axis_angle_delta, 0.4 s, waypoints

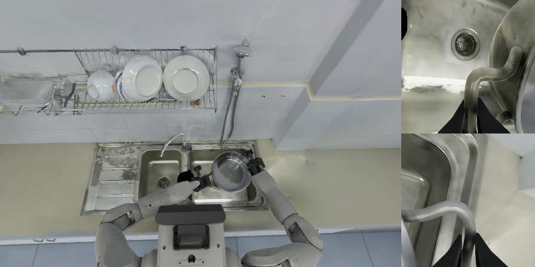R 601 -417 100, 57 -29 -77, 20 -86 47, 14. L 477 -87 89, 34 -35 -87, 20 -88 43, 11. Camera 44 -11 1518, 48 -3 -88, -2 -100 2

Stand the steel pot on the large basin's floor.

right position: 2.8 3.7 -4.7; rotation: -0.76 -0.31 0.57 9.2; gripper: 0.0
left position: -0.1 2.6 -5.0; rotation: 0.78 0.17 0.60 9.1; gripper: 0.0
